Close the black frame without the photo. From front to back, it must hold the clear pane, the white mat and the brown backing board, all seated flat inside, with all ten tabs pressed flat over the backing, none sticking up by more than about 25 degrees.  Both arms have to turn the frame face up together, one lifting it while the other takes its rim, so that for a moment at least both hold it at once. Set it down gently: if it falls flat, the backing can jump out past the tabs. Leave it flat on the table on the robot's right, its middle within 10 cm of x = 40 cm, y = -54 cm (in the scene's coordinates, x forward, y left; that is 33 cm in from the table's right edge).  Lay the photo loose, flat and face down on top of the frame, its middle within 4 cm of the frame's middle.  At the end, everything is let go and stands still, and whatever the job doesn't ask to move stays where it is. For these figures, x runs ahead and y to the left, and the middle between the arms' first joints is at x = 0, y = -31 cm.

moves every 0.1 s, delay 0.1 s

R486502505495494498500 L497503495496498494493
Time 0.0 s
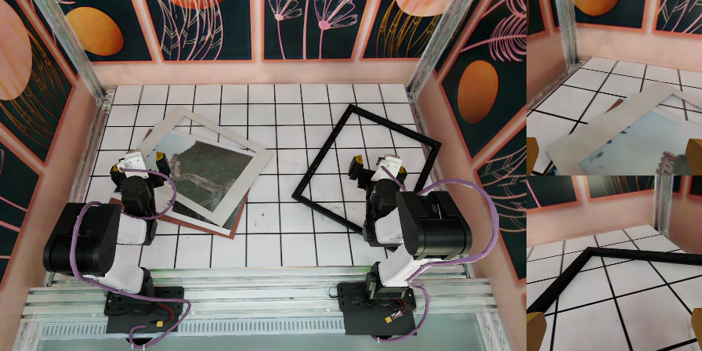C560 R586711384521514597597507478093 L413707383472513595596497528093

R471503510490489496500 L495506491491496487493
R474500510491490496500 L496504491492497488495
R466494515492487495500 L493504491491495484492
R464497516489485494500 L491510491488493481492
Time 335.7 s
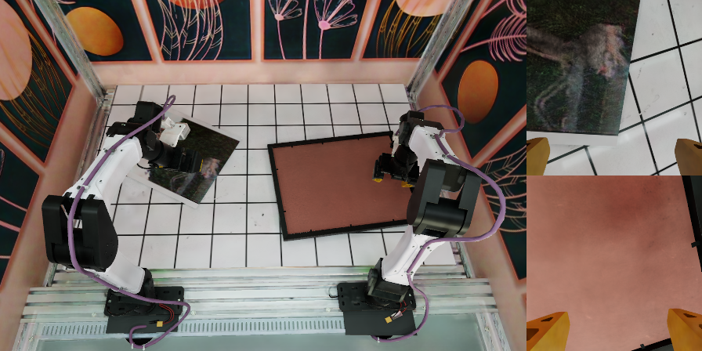C560 R598725373506600501597495476062 L447706376534590528592474471079

R497505517501497505500 L505488509508498493500
R497506517501497505500 L505488509508498493500
R497506517501497504500 L504489509507498493500
R497506514500497504500 L503489508507498494500
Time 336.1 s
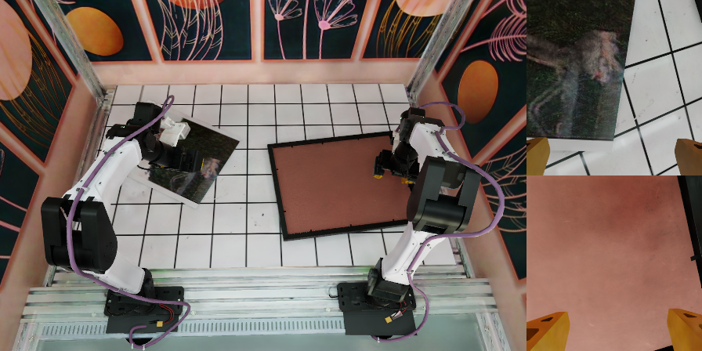C560 R599725375505600502597496476062 L448705376537588531592472471079

R496506512500498504500 L503490507506499495500
R496506509500498504500 L502491506506499496500
R495506508500498504500 L502491506506499497500
R496506508500498504500 L502491506506499497500
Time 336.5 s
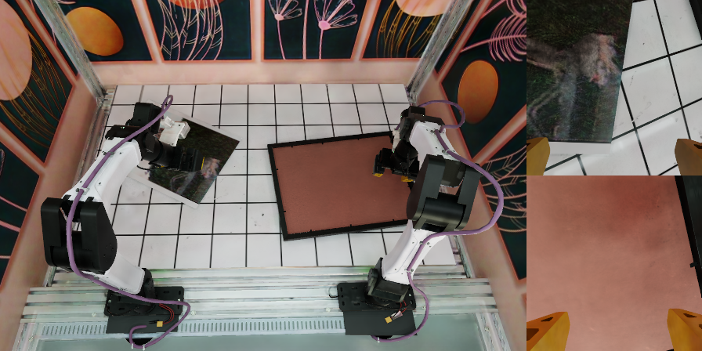C560 R599724376505600503597496477062 L449705377538587532591471471079

R496506508500498504500 L501491506505499497500
R496506507500498503500 L501494505503499498500
R497503505 L500498503
R499501503
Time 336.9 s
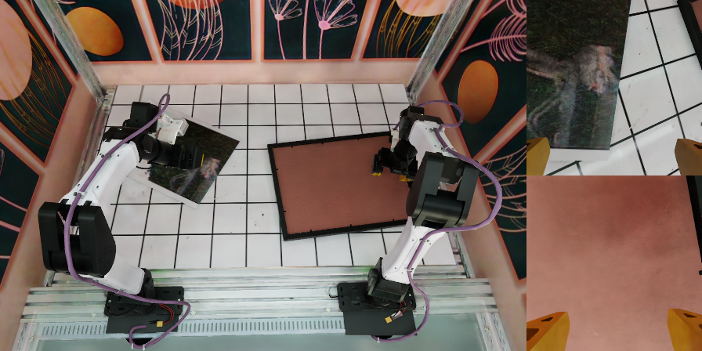C560 R598726377502600502598499478062 L449703378540585536591470471079

R500499503
hold
hold
hold
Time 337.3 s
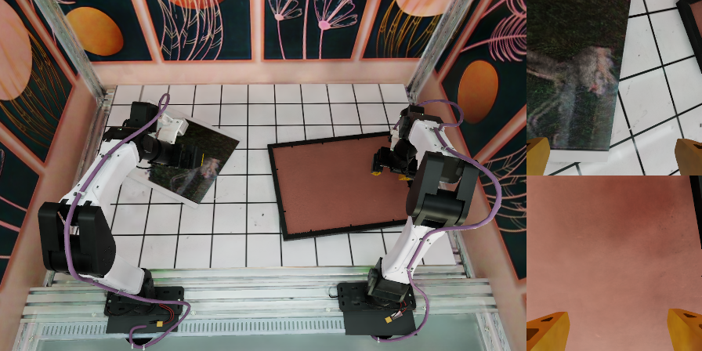C560 R598726378501600503598499479062 L449703378540584536591470471079

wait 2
R492500508500508500500 L506496504504500494500
R485499517500515501500 L512492508509500487500
R478499524501522501494 L517488511513501481500
R472498524500525502494 L520481514516502478500
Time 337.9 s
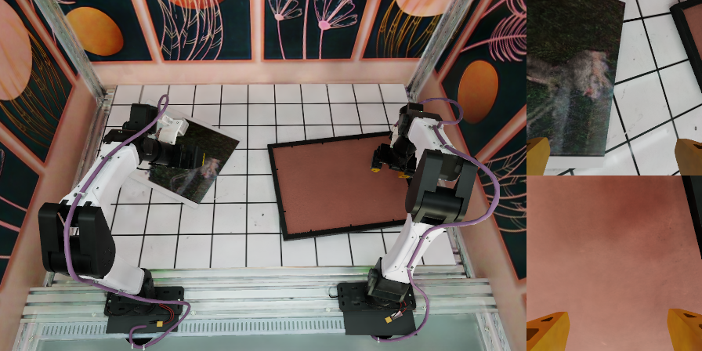C560 R596726384502600505595500469060 L451703379546580539588463470079

R470498522499528502494 L523476518518504477500
R471498520499529502500 L524473520519505476500
R472499517498530503500 L525472520520507476495
R472500515497530503500 L524471519520508476495
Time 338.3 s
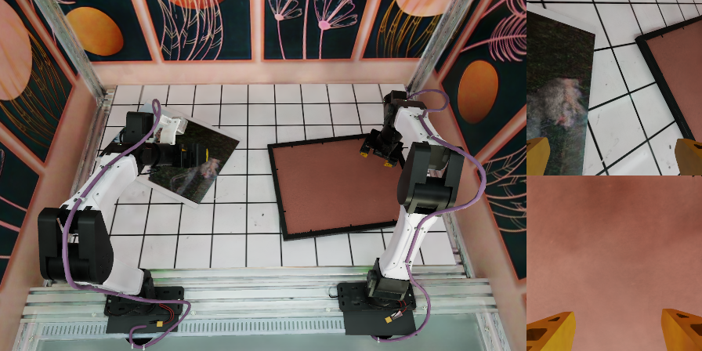C560 R588725394502600509585503448054 L457700382563562547578450462077

R472500515496530503495 L525469519520510477500
R472500515496530503495 L525470519520512477500
R471500514496530503495 L525473519519514479500
R472500513496530503500 L524479518517516480500
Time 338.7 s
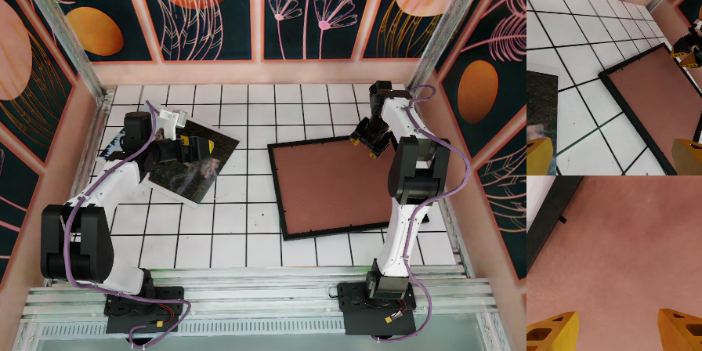C560 R580724403501599511569507428049 L464692387578537550562443446075

R472501513495530503500 L524480516516517481500
R472501513495530504500 L524479515517519482500
R472502512495530504495 L525477513518521484500
R473503510494530504495 L526474513519522486500
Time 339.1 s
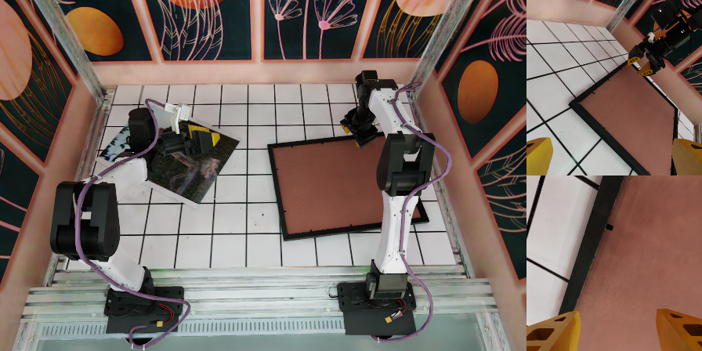C560 R572724413500599513547512413045 L469690392590517540542440432075

R472502510494529504495 L531470514519521489495
R473503509494529504500 L536470513519520491495
R480504499493522502500 L530478507514515494500
R487511490491515501495 L528488504509510497500
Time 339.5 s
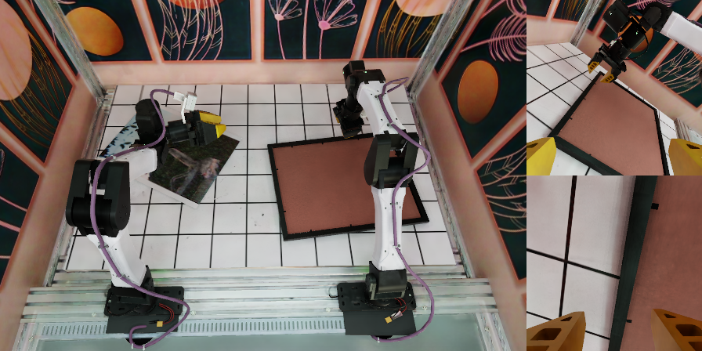C560 R565723422498599516524516404041 L478683397597503524522449417071

R492516485490510500495 L525495504505505498500
R494519487490507499500 L526498507503503499500
R494518489492505499500 L525501508
R494516489493504499500 L520503509
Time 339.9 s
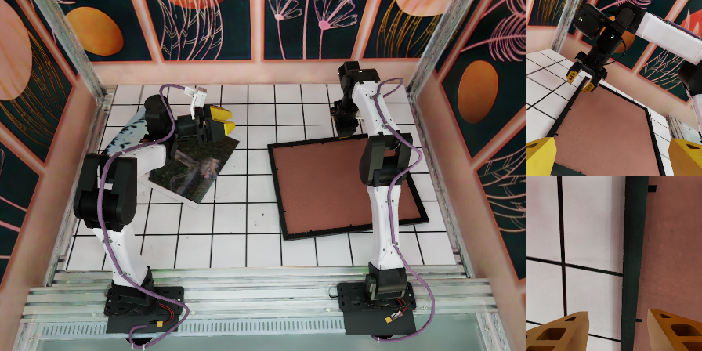C560 R564727421498599512516512402036 L484680396598501517516451414071

R494512489493503499500 L517504511
R493513489493503499500 L515504512
R493514489493502499500 L515505513500497500500
R493514488493502499500 L515505513500497500500
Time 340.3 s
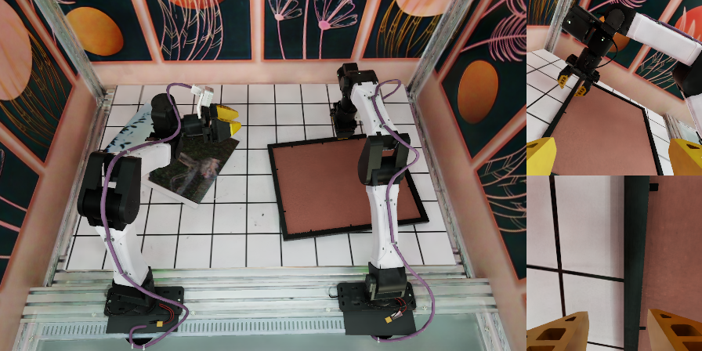C560 R564729422499599510514510402036 L487680396599500516514452413071

R493511489494502499500 L515506513500497500500
R493510489494501499500 L512506513499497500500
R493509489494501499500 L510506512499496500500
R493508489494501499500 L507506511499496500500
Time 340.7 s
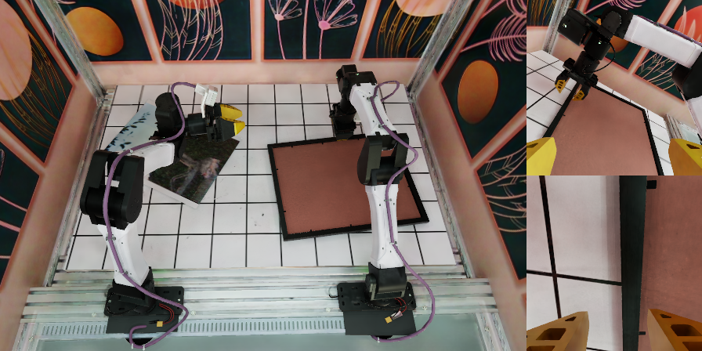C560 R563730421499600509513509401036 L489680396599500516514453413071

R493506490495501499500 L507506511499497500500
R494505489495501499500 L507506510499497500500
R494505488495501499500 L507506510
R495505489495500499500 L506505508
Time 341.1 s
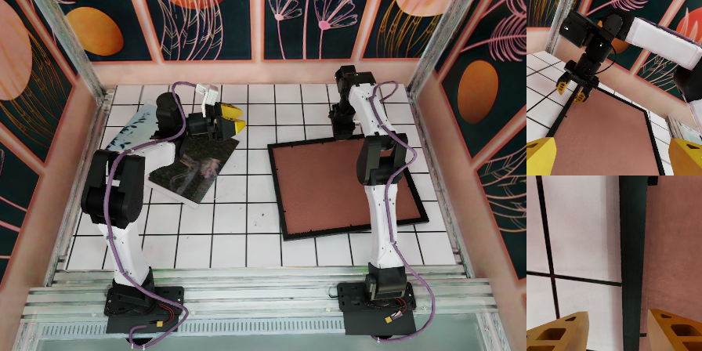C560 R562730421499600509513509401036 L490681398599500517515452414071

R498505491496500499500 L504503505
R501504493496501499500 L501500503
R502504495 L500499502
R503504497
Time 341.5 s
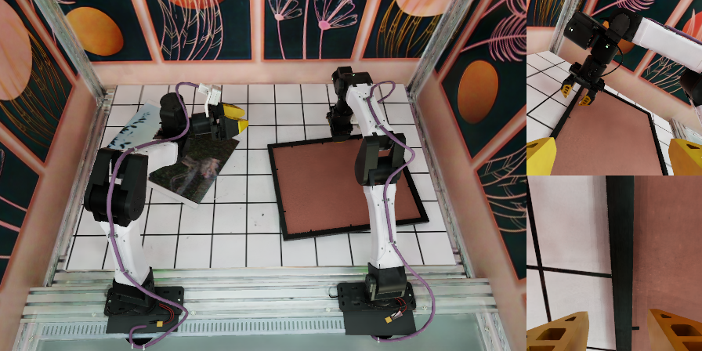C560 R561731419499600505513505401036 L491681399598500519517452414071

R502501500
R502500501
R502499501
R502500502
R502500502
R502499502
R501499502
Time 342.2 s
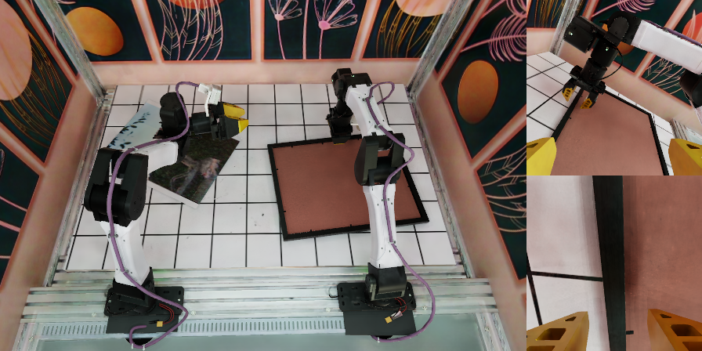C560 R561732418499600504512504401036 L491681399598500519517452414071

R501497502
R501497502
R501497502
R501497502
R501498501
hold
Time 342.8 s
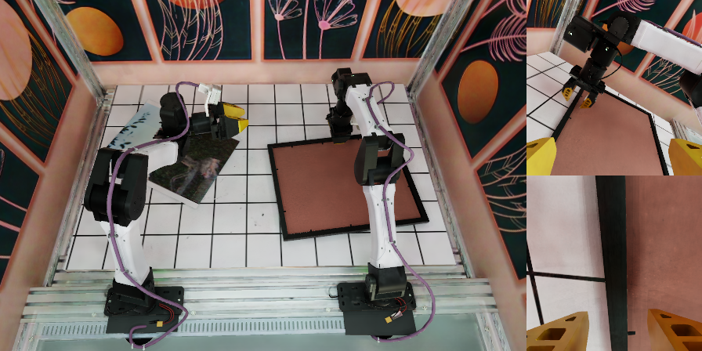C560 R561732419499600505512505401036 L491681399598500519517452414071

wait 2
R500504499
R500507499498499500500
R500510499
R500511501497499500500
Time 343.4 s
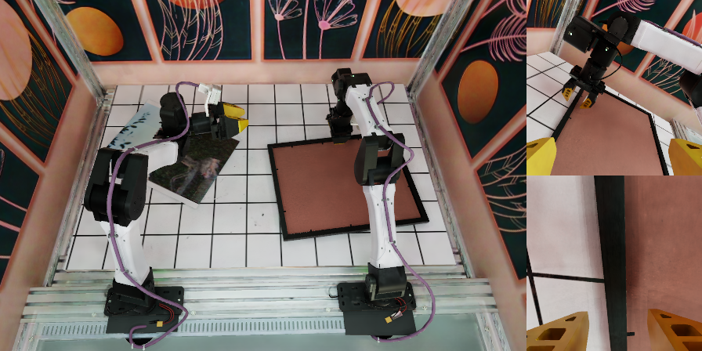C560 R561732419499600504512504401036 L491681399598500519517452414071

R499511500
R499511500
R500509496
R500507497498499500492
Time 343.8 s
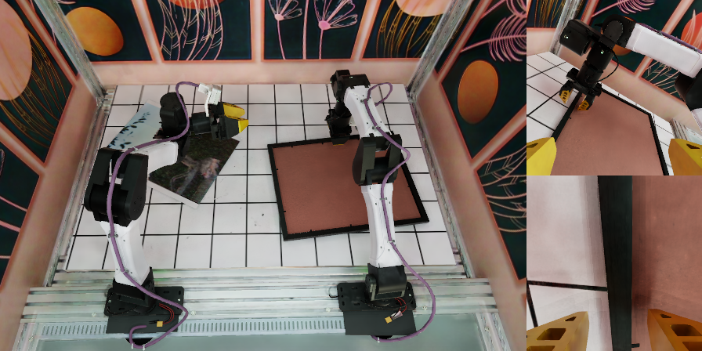C560 R561735419500600503512503401036 L491681399598500519517452414071

R500508497498499500492
R500507498499499500468
R500507498499499500471
R500507500500499500490
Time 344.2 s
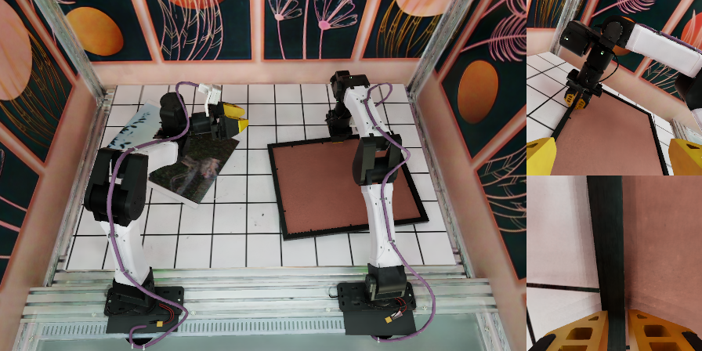C560 R562735418500600501512501401000 L491681399598500519517452414071

R499507502
R499507502
R500507502
R500507502
R500507502
R499507501
R500507502
R500507502
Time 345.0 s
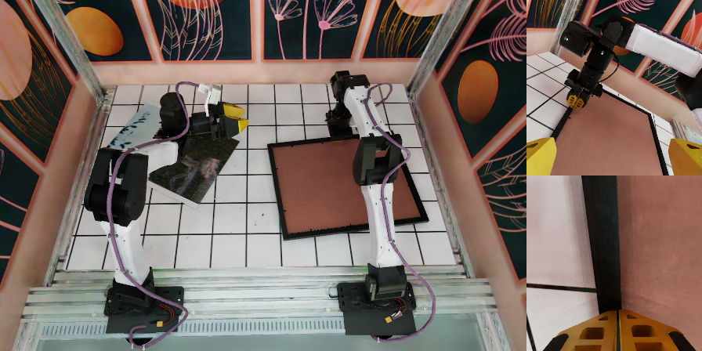C560 R562735418500600501512501401000 L491681399598500519517452414071

R500507502
R499507502
R500507502
R499501502500500500534
R499496503500500500534
R499497502500499500522
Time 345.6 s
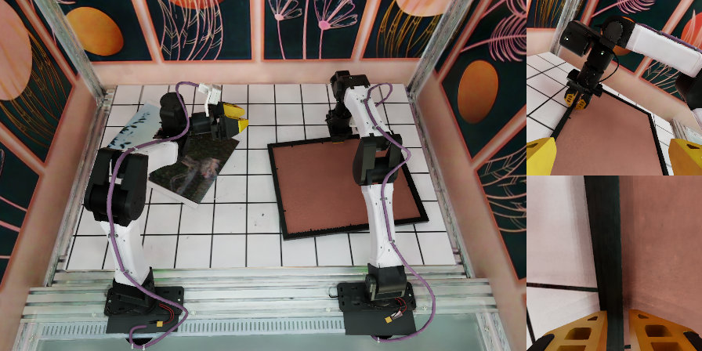C560 R561734419500600502512502401033 L491681399598500519517452414071

hold
R501502495
R501502496
R500505498
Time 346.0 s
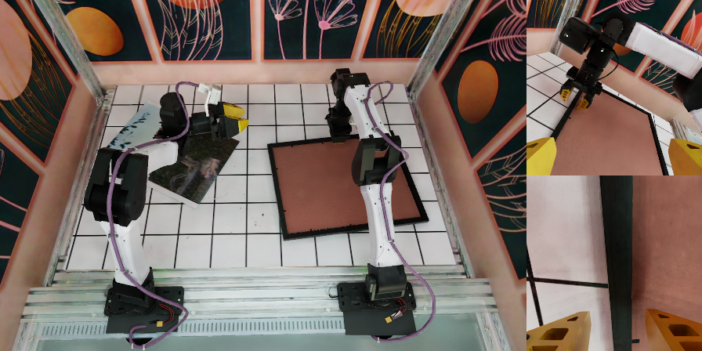C560 R561734420500600503512503401034 L491681399598500519517452414071

R500507500
R500509501
R500510501
R500510502
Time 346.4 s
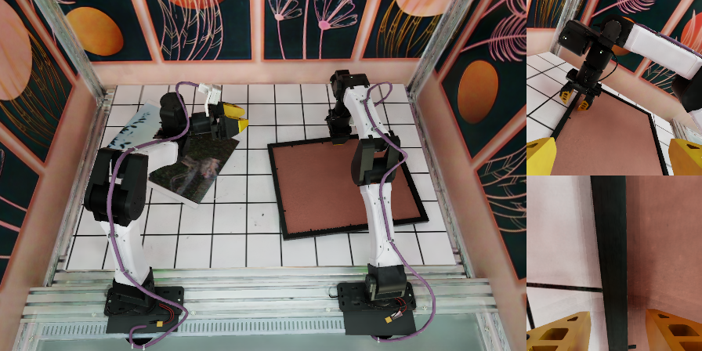C560 R561735419500600501512501401034 L491681399598500519517452414071

R499511503
R499506506
R499506506
R499506506
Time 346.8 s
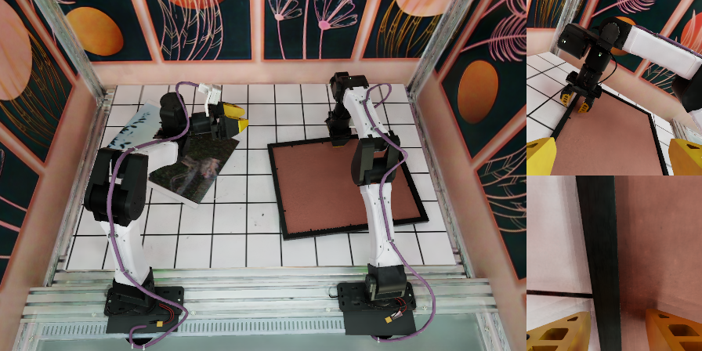C560 R562736418500600499512499401034 L491681399598500519517452414071

R499506506
R499506506503500500466
R499506506502500500466
R500506503501500500485
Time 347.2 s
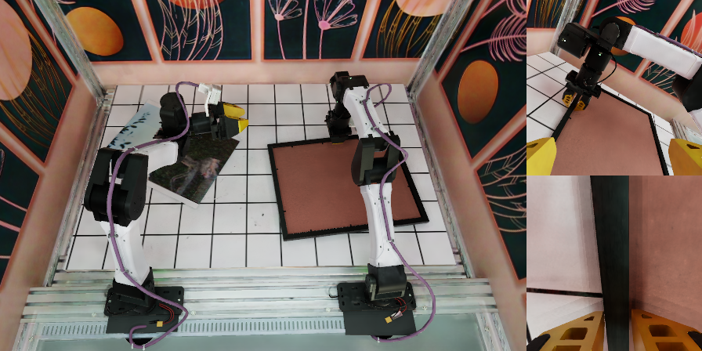C560 R561736419500600501513501401016 L491681399598500519517452414071

R500506503501500500485
R500506503501500500485
R500506503
R500506503
R500506503
R500506503
R500506503
R500506503
R500506503
R500506503
R500494502504500501490
R500481501506500501490
R499468500509500501490
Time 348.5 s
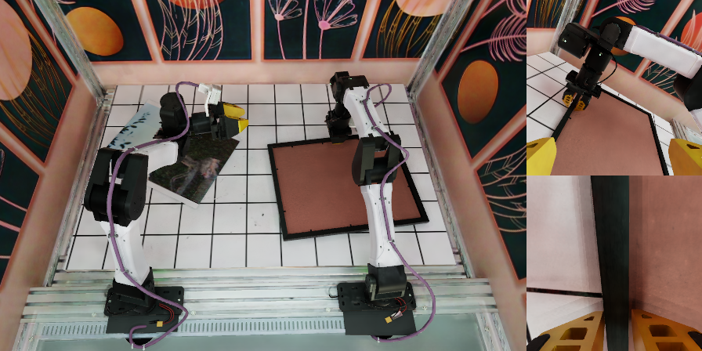C560 R562736418500600502513502401016 L491681399598500519517452414071

R499455501512500502490
R498440503517500503490
R497426507522500503490
R496428511522500503490
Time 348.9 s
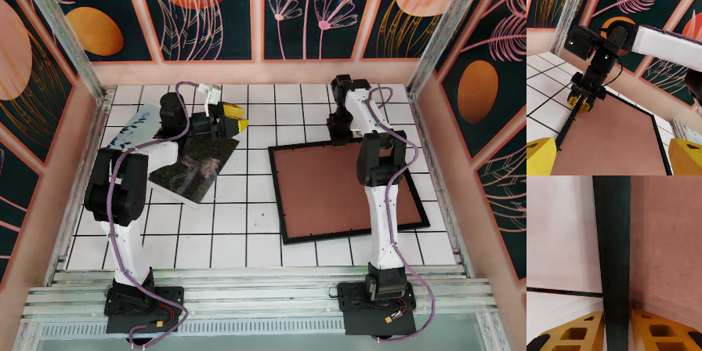C560 R562734415500600504513504401016 L491681399598500519517452414071

R495425514523500504490
R494424514525500504490
R493421513527500504490
R493429513524500504490
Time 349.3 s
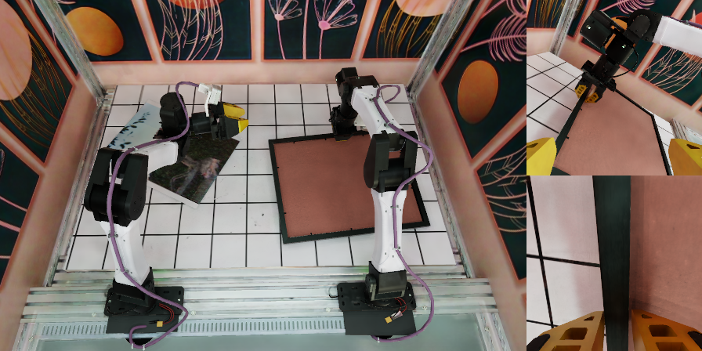C560 R562723415499599516513516402016 L491681399598500519517452414071

R492427515525499504490
R491424514527499504490
R489418511529499505490
R489425513527499505490
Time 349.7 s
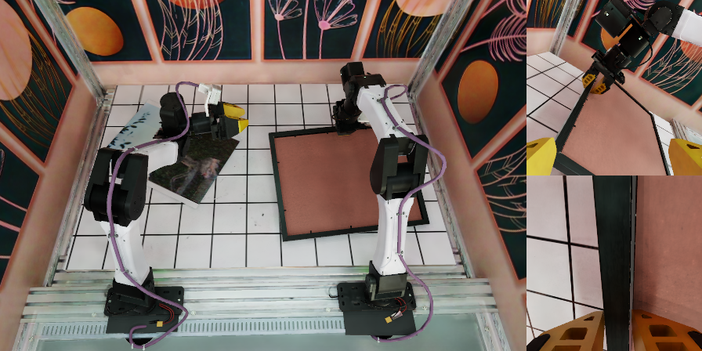C560 R562714415497596526513527404016 L491681399598500519517452414071

R489425515527499505490
R488422515529499505490
R488416513532499506490
R488421514530499505490
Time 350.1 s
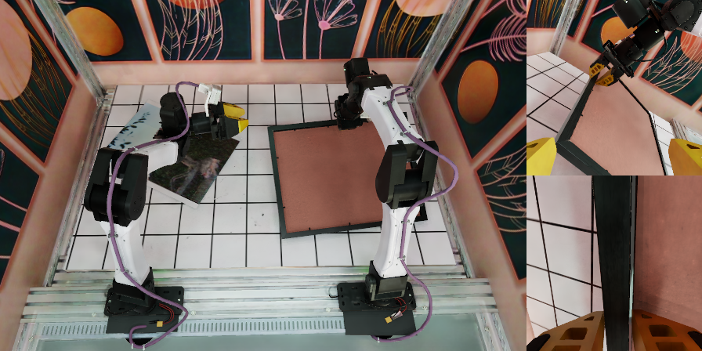C560 R561706414496593537513537408016 L491681399598500519517452414071

R488429517527499505490
R489434519526499505490
R489427516530499506490
R490428516529499506490
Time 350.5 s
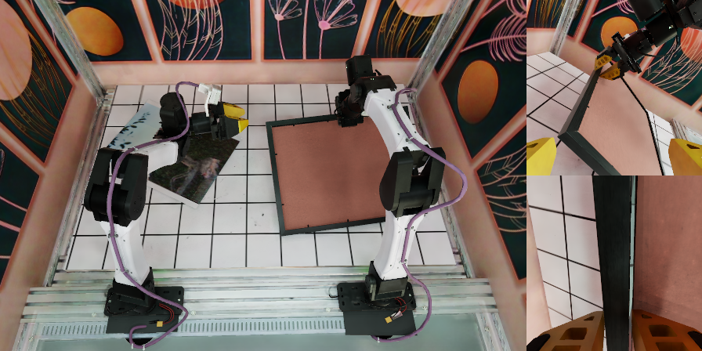C560 R560700414494590544514545412016 L491681399598500519517452414071

R490431517528499505490
R487422520532499506490
R488426520530499506490
R488428520529499506490
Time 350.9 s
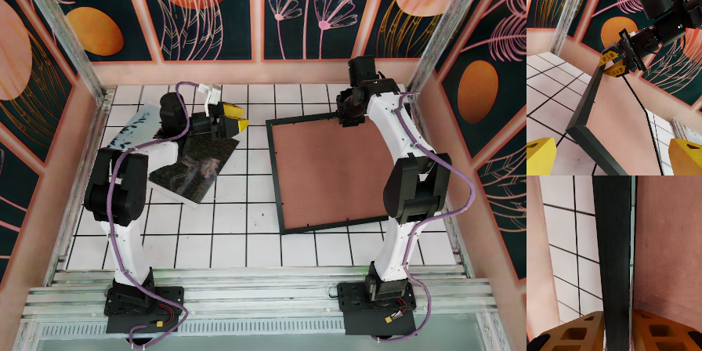C560 R559696413493587550514550415016 L491681399598500519517452414071

R489432522528499506490
R490434521527499506490
R488421521534499507490
R488422521534499507490
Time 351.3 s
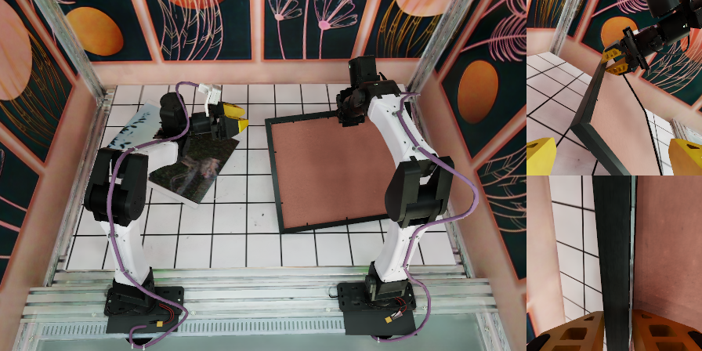C560 R559695413493585552514553416016 L491681399598500519517452414071

R488423522532499507490
R488427524530499506490
R489430525529499506490
R490431524528499506490
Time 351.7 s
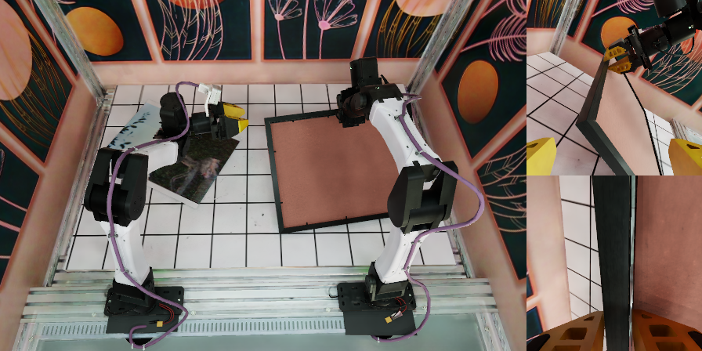C560 R558692413492583556514556418016 L491681399598500519517452414071

R490431524528499506490
R488419523535499507490
R490427520531499507490
R490431516533498507490
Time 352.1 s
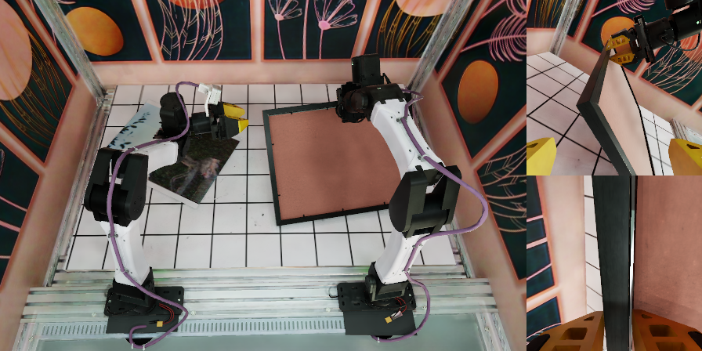C560 R556681415489572568512569429016 L491681399598500519517452414071

R490440514532498506490
R492457511525498505490 L511500502
R492464515520498504490 L521500504
R493468519518499504490 L529499505
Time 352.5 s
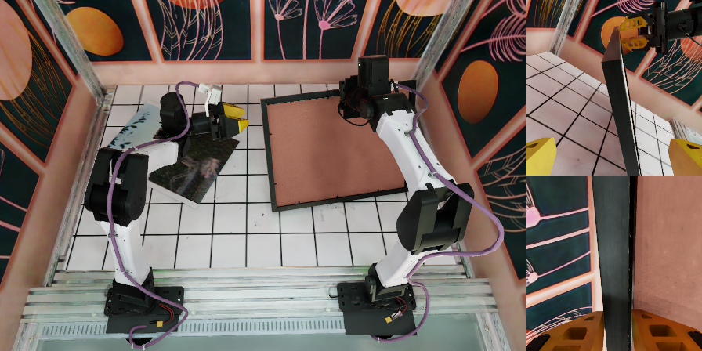C560 R555674414487562577511579439016 L492682399598501518516451414071

R494470518516499503490 L530496508
R495473516514499503490 L524492510
R496474515513499503490 L514493511501497500500
R497476514512499503490 L511495511500496500500
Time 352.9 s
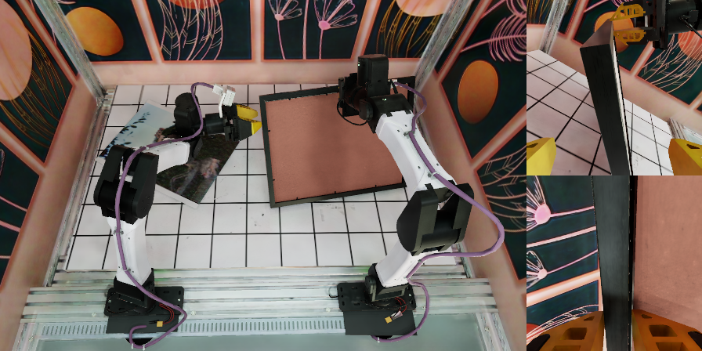C560 R554672416486558580510581443016 L501682399599500516514452413071

R497478512511499502490 L511497510499497501500
R497482509509499502490 L513497509
R498486507507499501490 L514496508
R499491504504499501490 L513497508
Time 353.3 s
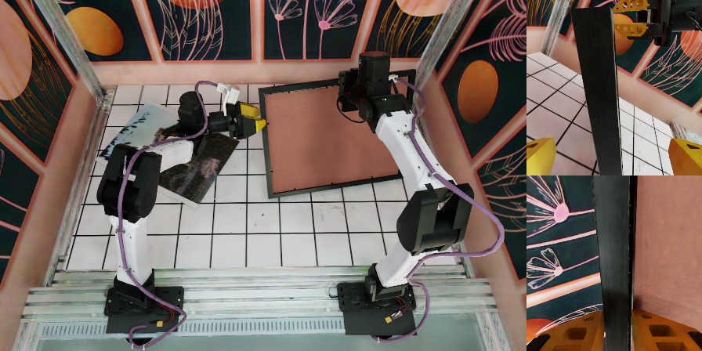C560 R554668419485552584509586449016 L503682400599500516514452413071

R500495502 L512498508
L511498508
L508497507500497500460
L506497507501497500460
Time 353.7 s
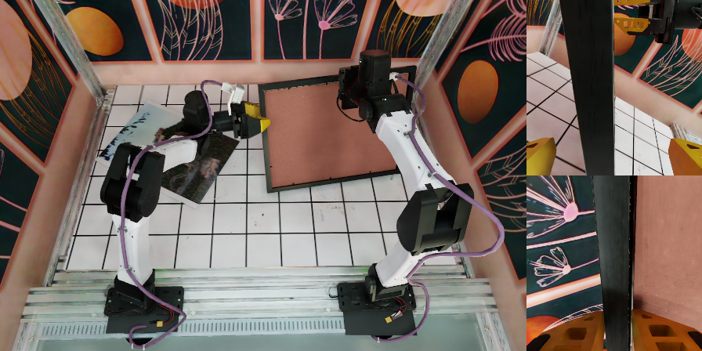C560 R554667419485550585509587451016 L506682400599500517515452414052

L504496506501498500460
L504496506501498500468
L504495505501498500477
L504493503501500500486
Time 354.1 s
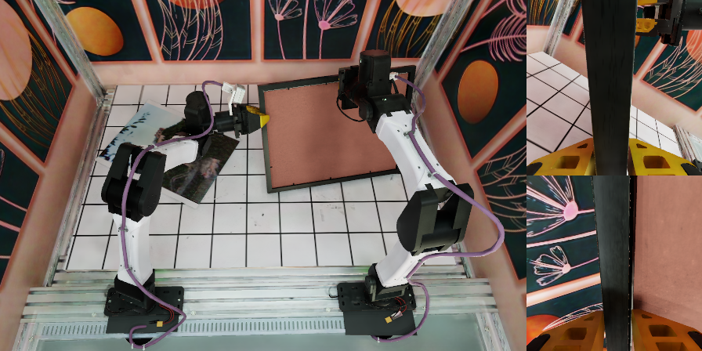C560 R553667419485550585509587451016 L506683401598501519516451414015

L504493502501500500486
L503494502502500500486
L502494501
L502495501
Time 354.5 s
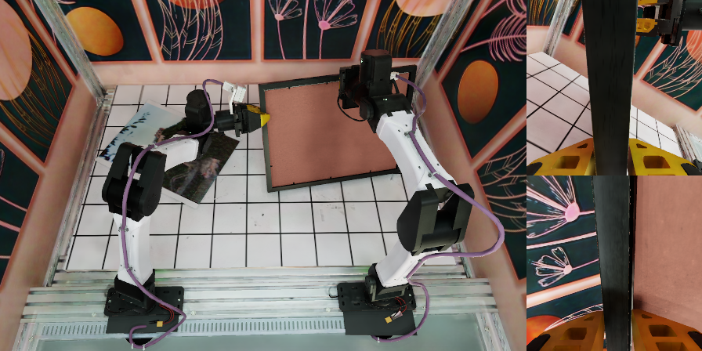C560 R554666420485550586509587451016 L506683402598501518516451414015

R499501499 L502495500
R499501498 L501496500
R498502498 L501496500
R498502498 L501496500
R499501499 L501496500
R499501499 L501496500
R499502499 L501496500
R499502499 L501496500
R497492498505500501490 L499489502507499501490
R495483497511499502490 L497481504513498502490
